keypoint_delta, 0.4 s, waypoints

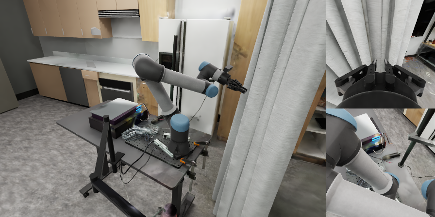R 478 363 983, 75 37 -55, -59 0 -81, 24. Camera 785, 0 44 90, 100 0 0

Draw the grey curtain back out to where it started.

R518499485485500480513501519
